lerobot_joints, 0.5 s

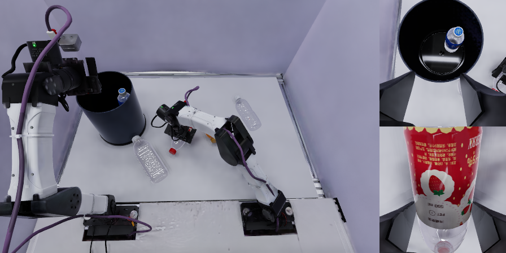R joints 48 138 116 -63 19 74, 336 36 22, 30 -16 -94, -45 -89 1, 77. L joints 1 82 111 -66 -1 0, 339 323 383, 79 4 -61, 6 -100 0, 65. Camera -110 9 856, 52 -2 -85, -2 -100 1
{"right_j1.pos": 48.2, "right_j2.pos": 138.3, "right_j3.pos": 115.7, "right_j4.pos": -62.6, "right_j5.pos": 19.4, "right_j6.pos": 73.8, "right_grip.pos": 89, "left_j1.pos": 1.1, "left_j2.pos": 81.9, "left_j3.pos": 110.6, "left_j4.pos": -66.3, "left_j5.pos": -1.5, "left_j6.pos": -0.4, "left_grip.pos": 75}

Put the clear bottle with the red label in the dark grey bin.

{"right_j1.pos": 48.2, "right_j2.pos": 138.4, "right_j3.pos": 116.4, "right_j4.pos": -62.7, "right_j5.pos": 19.3, "right_j6.pos": 73.8, "right_grip.pos": 13, "left_j1.pos": 1.1, "left_j2.pos": 81.9, "left_j3.pos": 110.6, "left_j4.pos": -66.3, "left_j5.pos": -1.5, "left_j6.pos": -0.4, "left_grip.pos": 76}
